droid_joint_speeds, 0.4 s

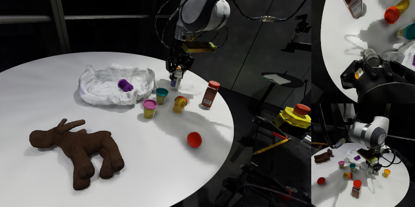R joints -16 34 3 -115 -4 150 15, 583 -130 60, -1 -1 -100, 42 91 -1, 46. Camera 287 464 351, 45 -69 -57, -78 -61 13

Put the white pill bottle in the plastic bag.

[0.28, -0.25, -0.02, 0.17, 0.04, -0.43, 0.70, 0.93]
